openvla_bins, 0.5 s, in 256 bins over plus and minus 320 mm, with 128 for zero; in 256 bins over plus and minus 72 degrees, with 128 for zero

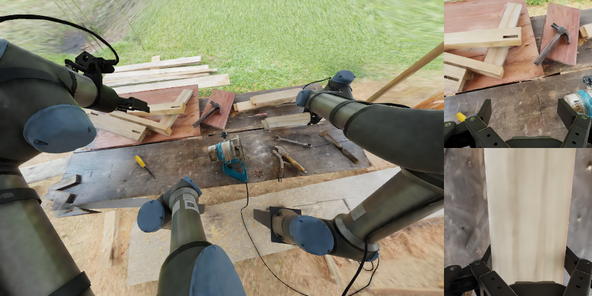R 564 -193 835, 6 40 91, -12 -91 41, 84. L -323 -145 477, 10 -5 99, 99 4 -9, 88. Camera 764, -6 -41 -91

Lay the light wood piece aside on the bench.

152 110 135 128 128 128 127 128 128 128 128 128 128 255
